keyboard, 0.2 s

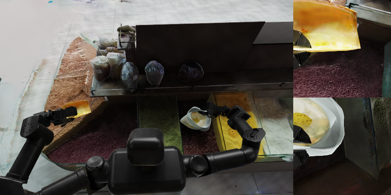R 412 1204 689, -55 73 41, 28 -30 91, 8. L -454 965 506, 13 89 45, 26 40 -88, 4. Camera 1363, 0 83 56, 100 0 0

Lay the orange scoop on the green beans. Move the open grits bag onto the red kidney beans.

R> x8 L> d6 f5 w5 e1 l1 x4
